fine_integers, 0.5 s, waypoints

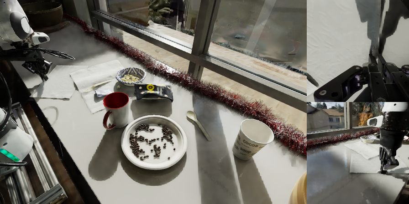R 322 -217 15, 0 -1 -100, 68 73 -1, 8. Camera -539 -140 485, 53 -51 -67, -68 -73 2
32180,-21654,1487,11474,29234,-169,838

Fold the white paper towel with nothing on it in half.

33125,-21499,2159,11441,29298,-45,0
